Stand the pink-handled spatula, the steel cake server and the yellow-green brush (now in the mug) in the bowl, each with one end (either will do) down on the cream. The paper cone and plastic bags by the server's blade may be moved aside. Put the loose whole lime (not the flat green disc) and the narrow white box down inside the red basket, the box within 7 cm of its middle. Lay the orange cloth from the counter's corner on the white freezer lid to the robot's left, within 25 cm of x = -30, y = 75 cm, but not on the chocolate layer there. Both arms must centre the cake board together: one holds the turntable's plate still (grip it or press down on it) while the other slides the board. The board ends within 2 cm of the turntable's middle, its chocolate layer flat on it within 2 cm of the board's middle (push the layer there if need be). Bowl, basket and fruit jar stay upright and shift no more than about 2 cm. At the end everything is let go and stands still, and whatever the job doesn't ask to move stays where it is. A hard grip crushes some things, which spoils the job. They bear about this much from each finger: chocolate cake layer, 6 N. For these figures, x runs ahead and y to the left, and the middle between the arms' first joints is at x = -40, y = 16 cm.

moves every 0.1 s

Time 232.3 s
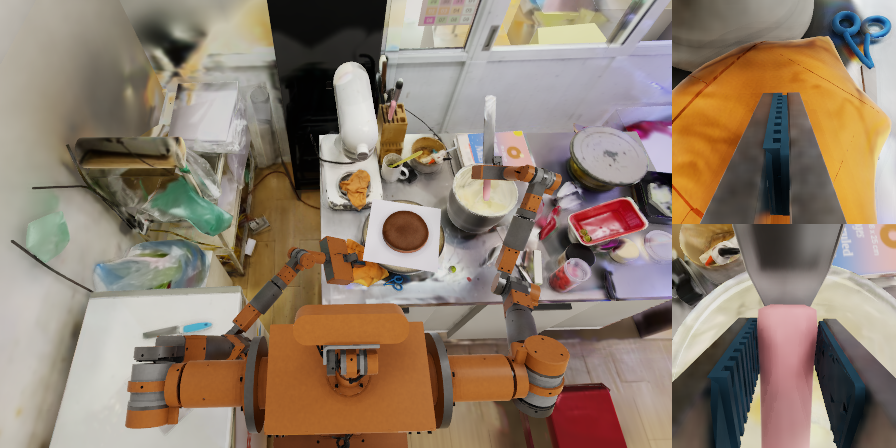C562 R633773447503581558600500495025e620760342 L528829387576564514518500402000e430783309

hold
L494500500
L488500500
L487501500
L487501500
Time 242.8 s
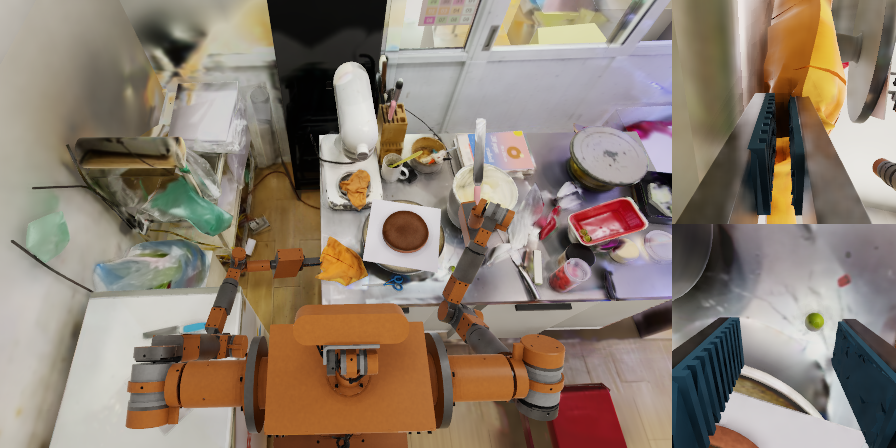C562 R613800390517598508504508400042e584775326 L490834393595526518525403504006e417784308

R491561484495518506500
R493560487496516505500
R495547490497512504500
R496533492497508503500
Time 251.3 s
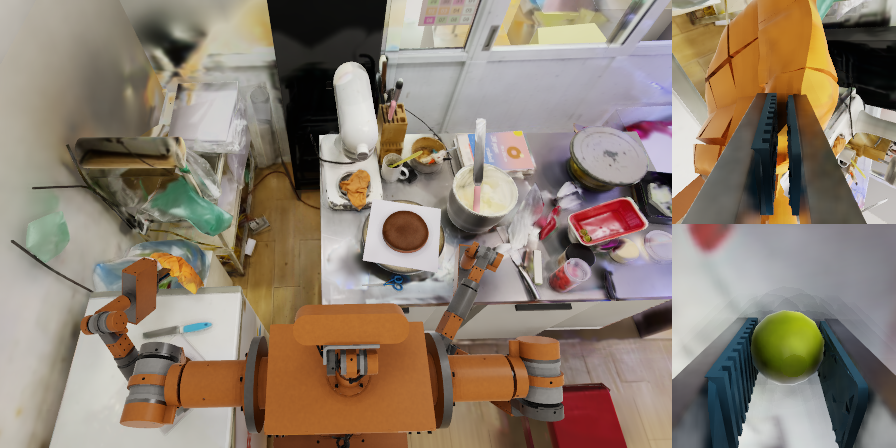C562 R613839371510600498481500402026e578784302 L371780360517567572516426565005e392787266

L441504465501480500496
L442504465501480499496
L442504464500481499496
L444505462500481500496
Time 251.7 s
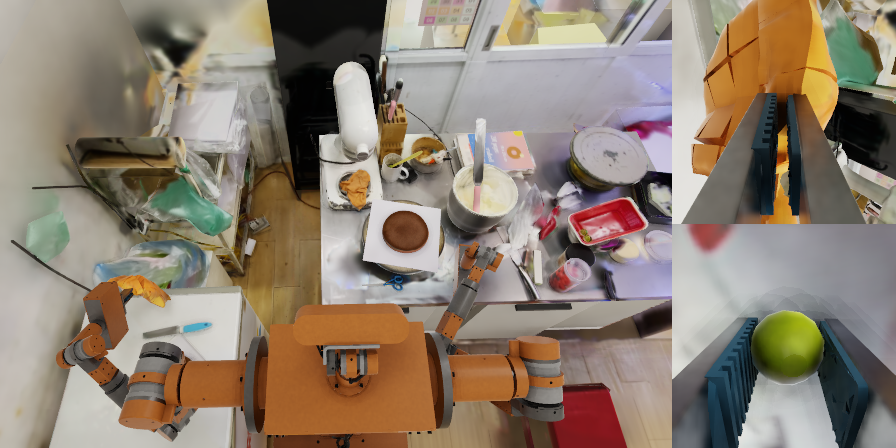C562 R613839371510600498481500402026e578784302 L345781344495566575495425566005e395786256

L448506460501480500496
L454508457501481500496
L458511455500482500496
L463513453500482500497
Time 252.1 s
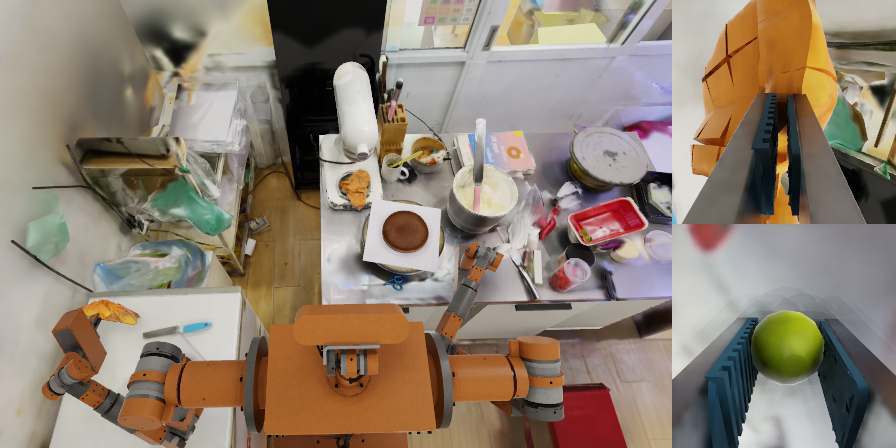C562 R613839371510600498481500402026e578784302 L325785325474565571476424561005e400786250

L467514452501483500497
L469514452501483500497
L470514452500483500497
L477511463500487500497
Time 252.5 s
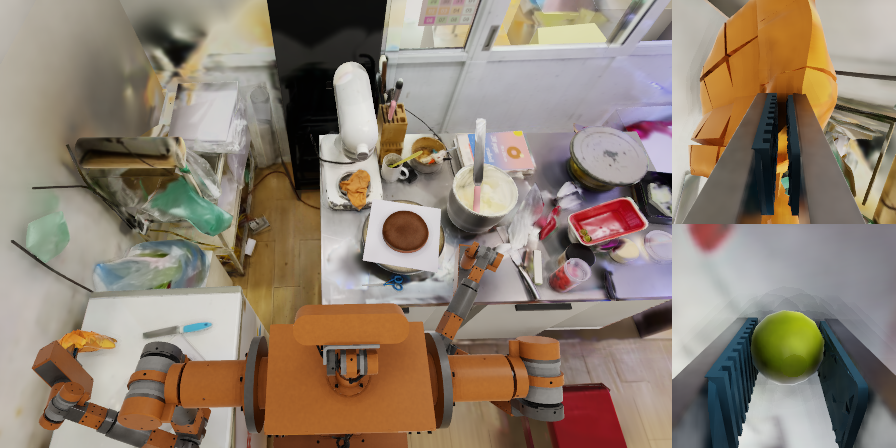C562 R613839371510600498481500402026e578784302 L312791305456565562462424552004e408786247

L484508474500491500497
L492504487500496500497
L499501497
hold
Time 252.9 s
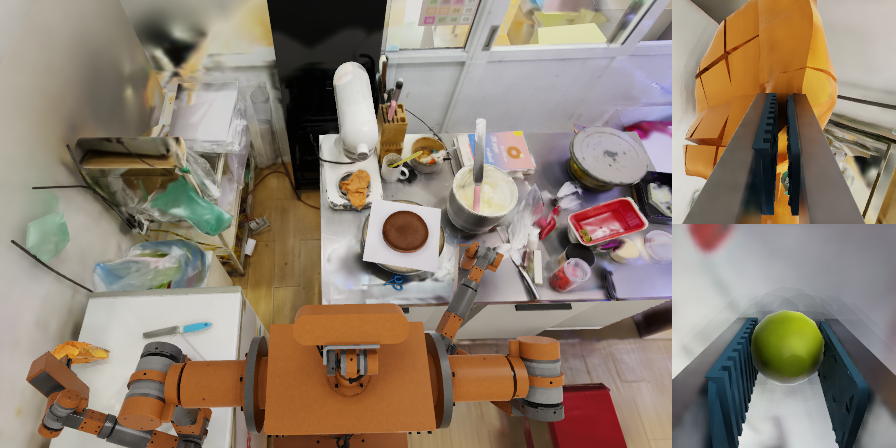C562 R613839371510600498481500402026e578784302 L309792300453565560459424550004e409786246

hold
hold
hold
hold
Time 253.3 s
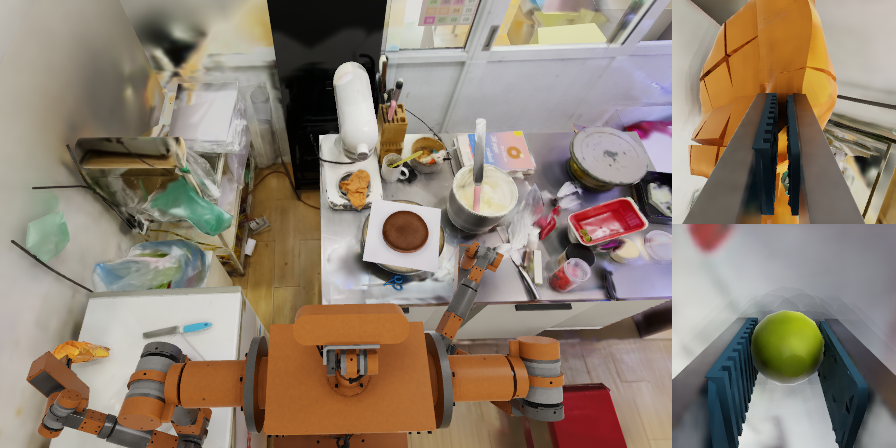C562 R613839371510600498481500402026e578784302 L309792300453565560459424550004e409786246

hold
hold
hold
hold
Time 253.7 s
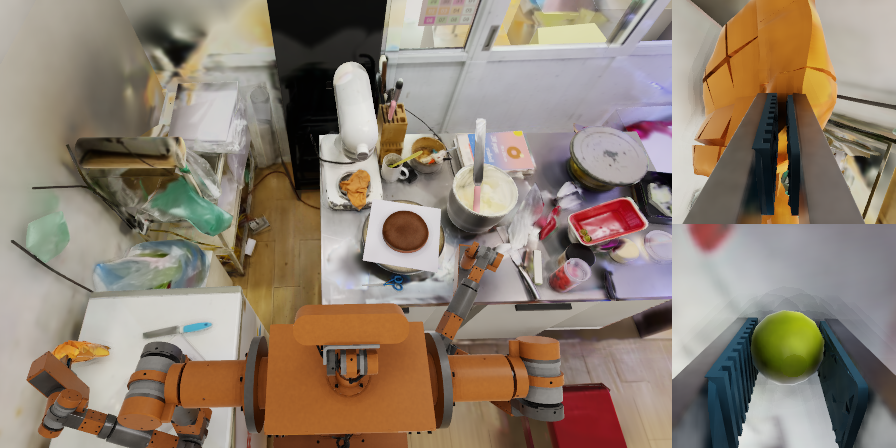C562 R613839371510600498481500402026e578784302 L309792300453565560459424550004e409786246

hold
hold
hold
hold
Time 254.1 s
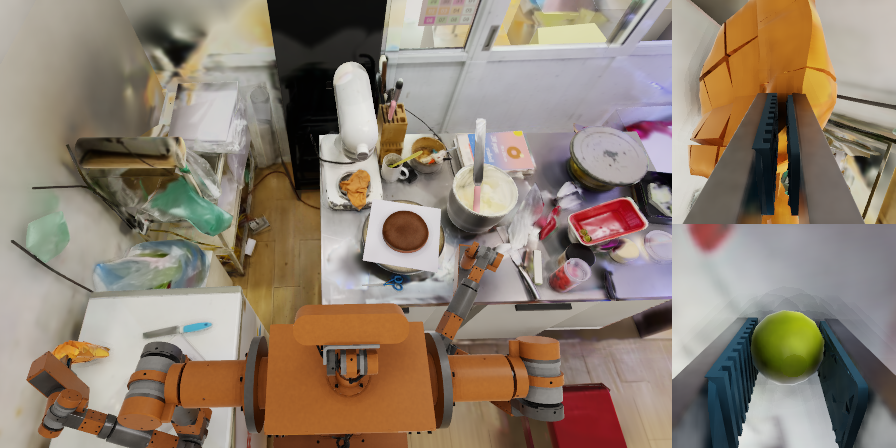C562 R613839371510600498481500402026e578784302 L309792300453565560459424550004e410786246

hold
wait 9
R500489500 L506505492
R500477500 L512510485
R516468505501498497500 L517517477501500501497
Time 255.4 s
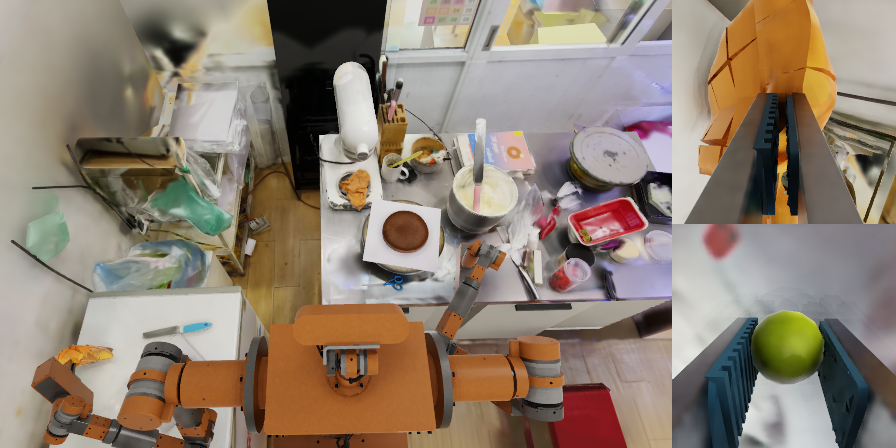C562 R614833370510600498481500402026e579784304 L312795296452564560460423550004e416786244

R530463508501496494500 L521520472
R545465510501494491500 L523523470501499501497
R554469512501492490500 L522524472502499501497
R557470512500493490500 L521526474502499500498
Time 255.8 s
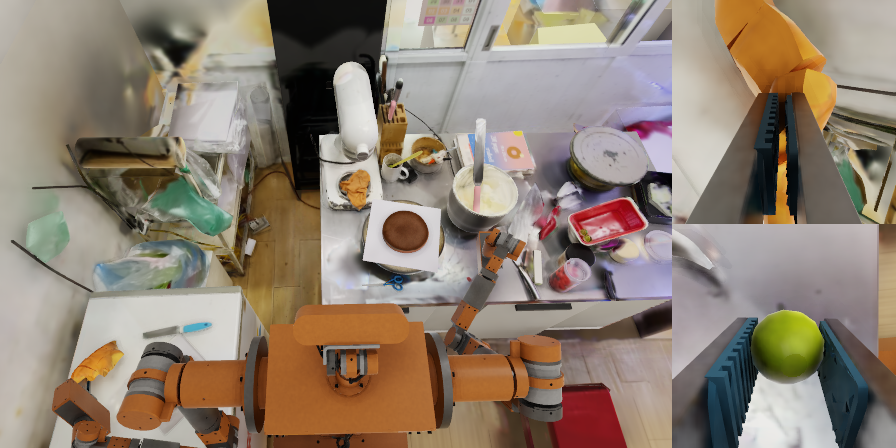C562 R634819375523597501491503400026e591783310 L322804284451561562462421547003e432783240

R556470512500493489500 L519525476502500501498
R557472513501493489500 L517525478503500502498
R558474514501493490500 L515526480
R559477515501493490500 L514525483502499501498
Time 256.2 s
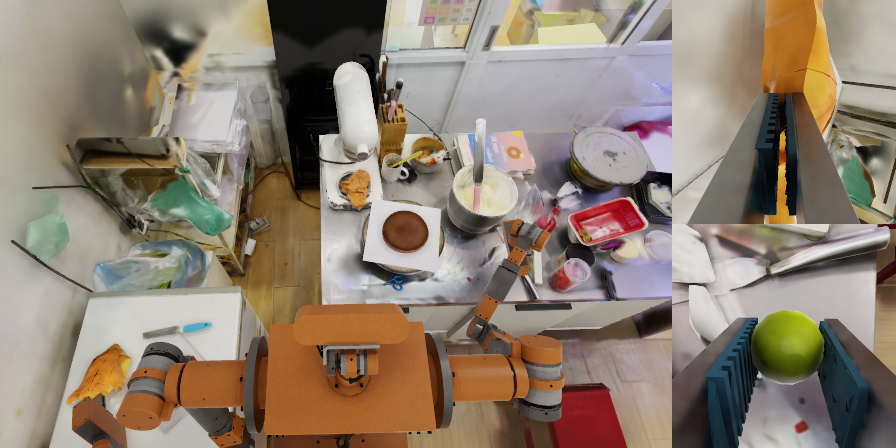C562 R659807381538592505503505400026e607780316 L329815276449557564465418545003e443780239

R559480516500493491500 L512523485
R559485517500494492500 L510521488501500500498e510495495
R560488519501495492500 L507518491
R560493519500495492500 L504510494501500500520
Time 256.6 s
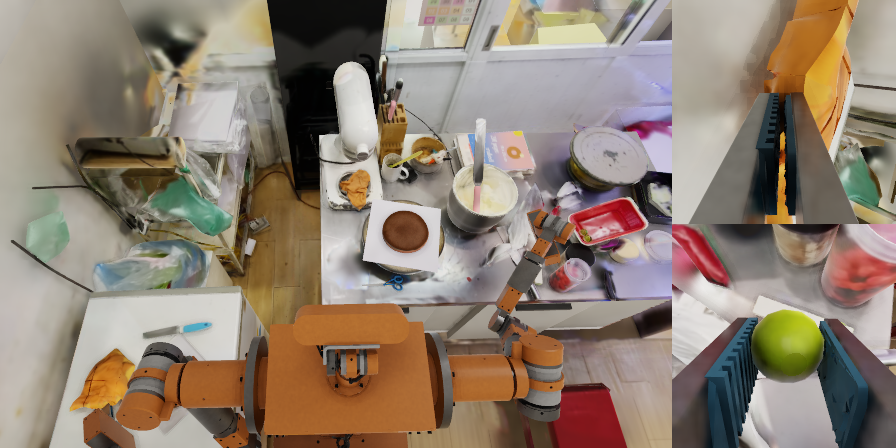C562 R684801390549587510514504401026e622775320 L332823270447555565465417543006e447778238

R560495520500495493500 L501503499501500500521
R559497521500495494500 L500501499500500500512
R559498521500495493500
R559498521500495493500
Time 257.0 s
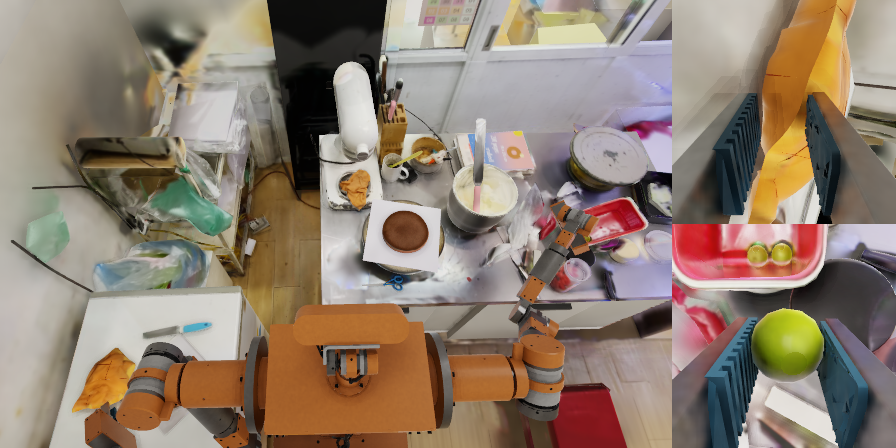C562 R711800400557581515522503403026e635768324 L332823270447555565465416542022e447778238

R559498521500496494500
R557498520500496494500
R554498519500496494500
R541498514500497496500
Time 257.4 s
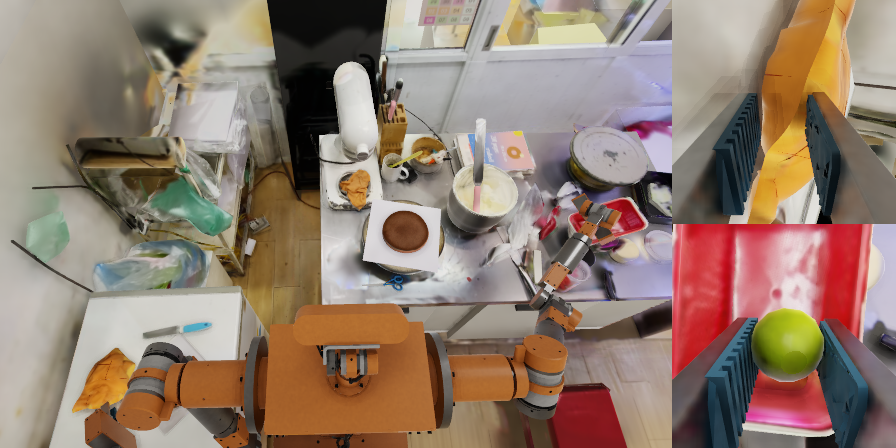C562 R734800409563575520528501404026e645757329 L332823270447555565465416542022e447778238

R528498510500498497500
R513499505
R502499500
hold
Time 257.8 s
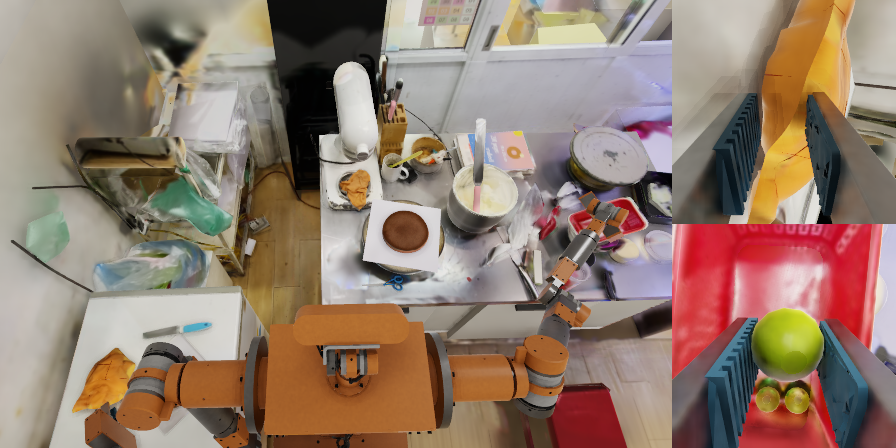C562 R740800411564574521530501404026e649753331 L332823270447555565465416542022e448778238

hold
hold
R503511502 L505495495
R506521503 L509490489
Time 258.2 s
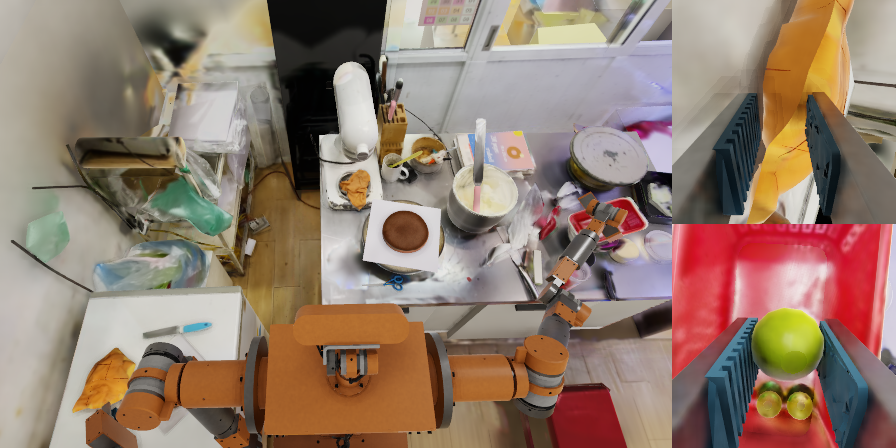C562 R740803412564574521530501405026e649752332 L334822269448555566465416542022e449777236

R506528502 L510480486500499500506
R507532503500500501500 L509471487499500500506
R505525501 L506461492499500500516
R502516500 L502453496500500500514
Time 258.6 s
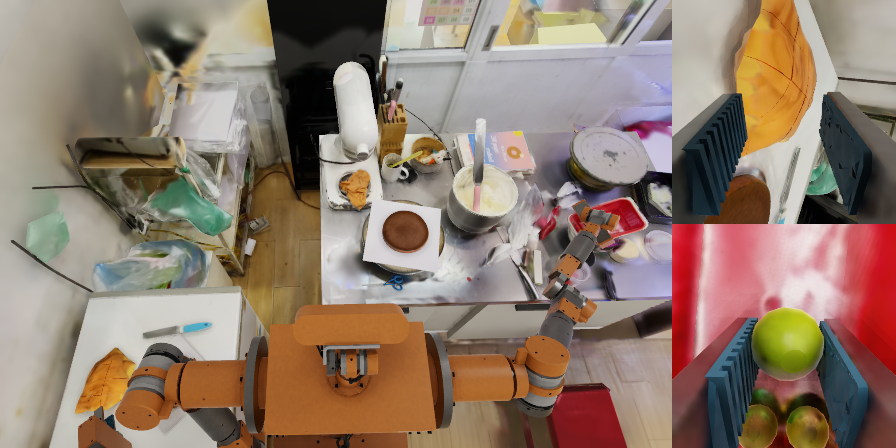C562 R742815413563575521530501405026e651749333 L337807265448555565465416543039e452774231

R500508501500500500515 L502453497500500501517
R500502500500500501515 L501454496499500501512
R500500500500500500508 L501465497500500500511
L500475498500500500506
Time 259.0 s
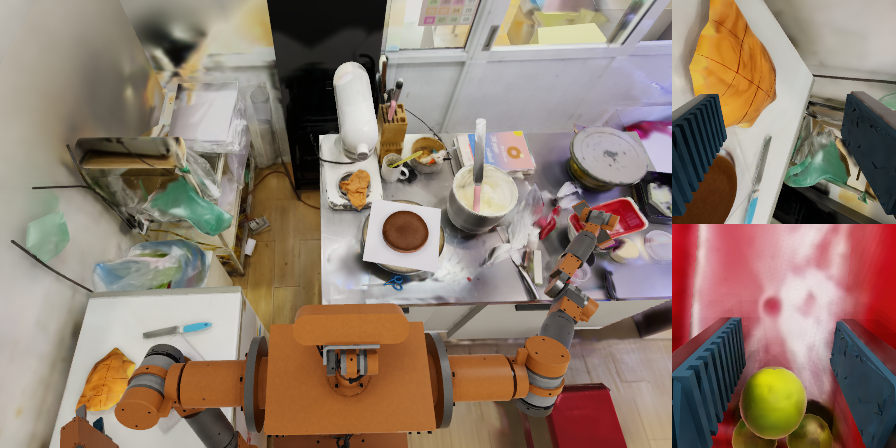C562 R743816413563575520530501405040e651748334 L337790264448555565466416542059e451771225

L500487499
L500497500
hold
hold
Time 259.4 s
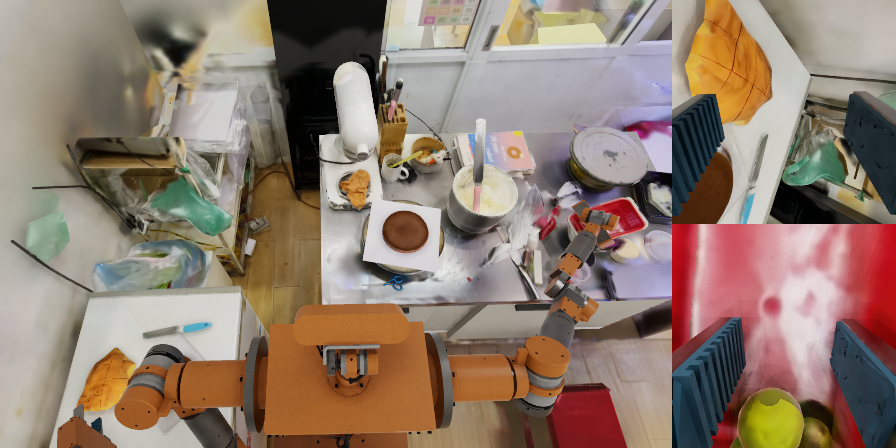C562 R743816413563575520530501405040e651749333 L338788264448555565466416543060e451770223

R493490498
R486479496
R477471494501502501500
R471464491502505501500
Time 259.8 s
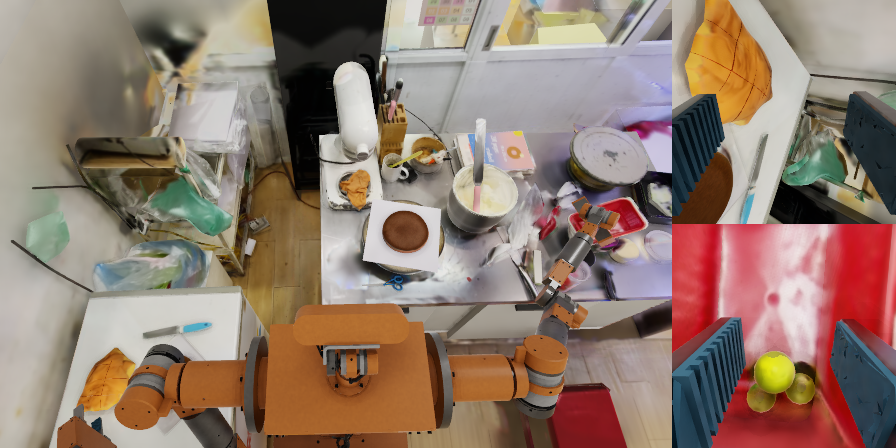C562 R735805410564575519527501404040e647755331 L338788264448555565466416543060e451770223

R475478493505515502500
R480494495509524504500
R478498496511530506500
R476498494512535507500
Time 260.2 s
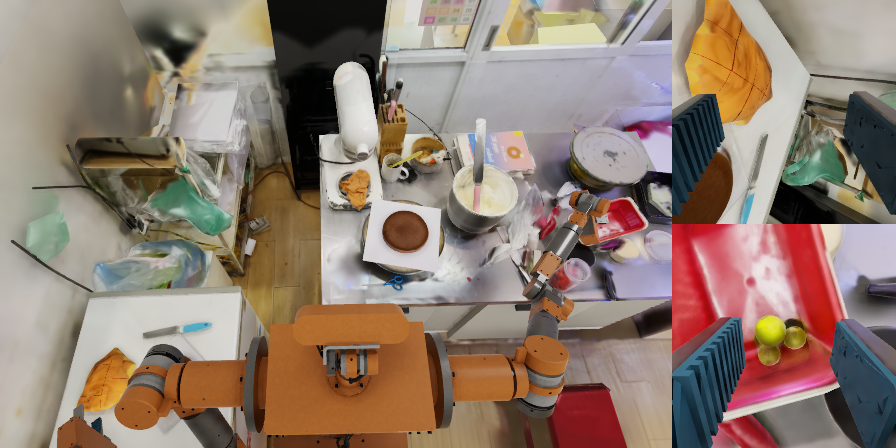C562 R726801406563578503486516402040e640754337 L338788264448555565466416543060e451770223

R474498495513536507500
R475498495513537507500
R475498495513537507500
R475498495513536507500
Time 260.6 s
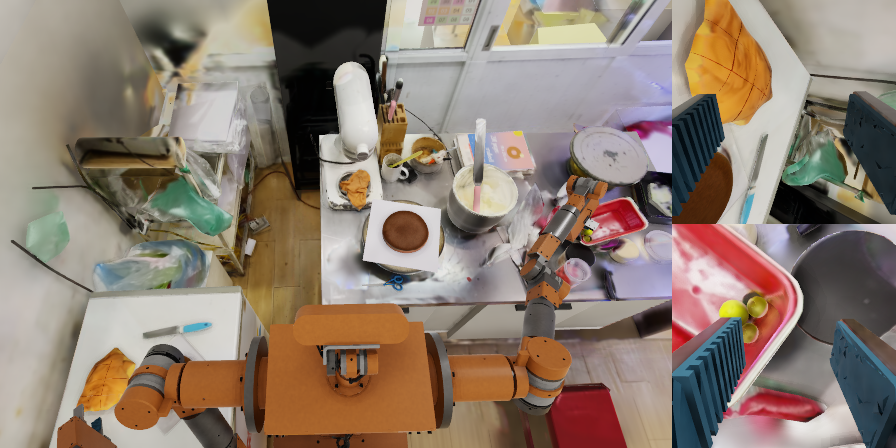C562 R715801402550586486433528432040e637745346 L338788264448555565466416543060e451770223

R474503494513537507500
R472508493513537507500
R468526491512535507500
R466542489512534506500
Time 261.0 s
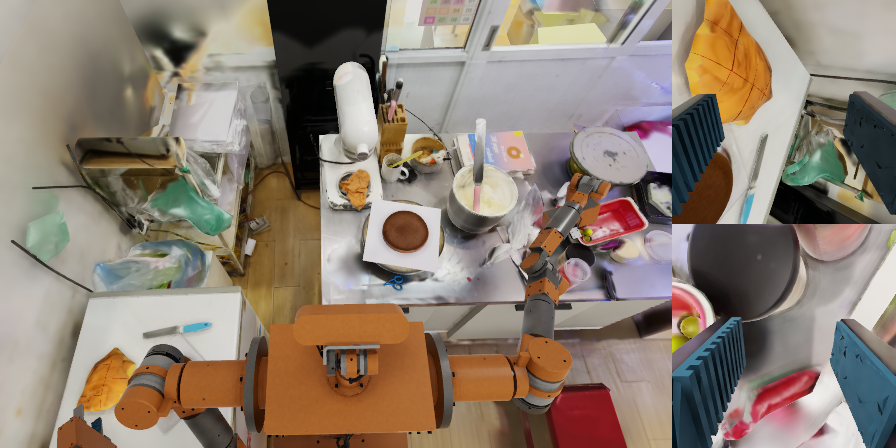C562 R702809399530593481405528486040e636743348 L338788264448555565466416543060e451770223

R469542490509528505500
R474536491507522505500
R481525494505515503500
R488517495503510502500
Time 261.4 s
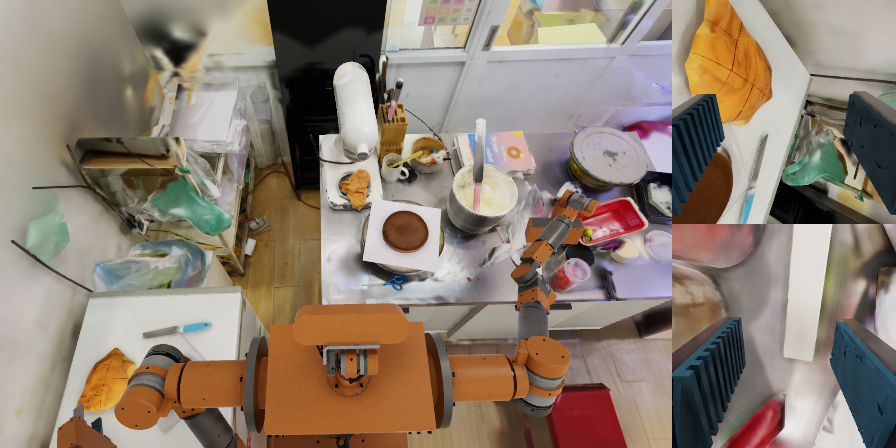C562 R692823395518597483404521517040e633750344 L338788264448555565466416543060e451770223

R494508498502505501500
hold
hold
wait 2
R501511499
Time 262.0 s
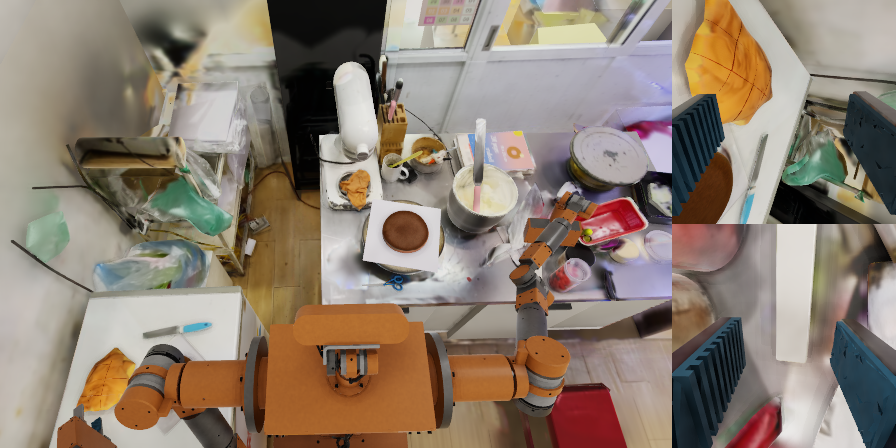C562 R691824395518597484404521520040e632751343 L338788264448555565466416543060e451770223

R502521497500502500500
R502526495
R504527495
R503521496
